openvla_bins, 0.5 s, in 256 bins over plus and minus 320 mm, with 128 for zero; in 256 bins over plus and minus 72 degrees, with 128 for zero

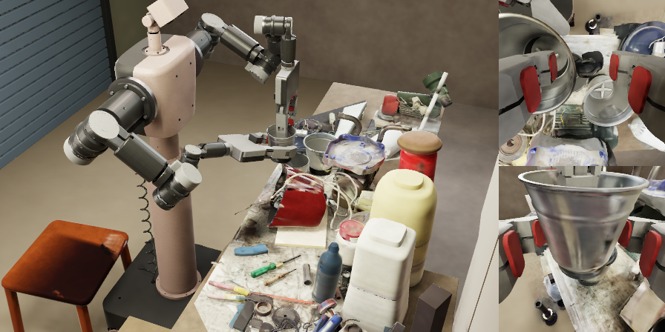R 122 -79 2136, 73 -8 68, 64 44 -64, 90. L 138 -131 2167, 2 79 61, 40 -56 72, 82. Camera 1310, 0 -83 -56

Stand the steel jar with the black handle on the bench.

128 128 128 128 128 128 214 129 121 122 128 128 128 205
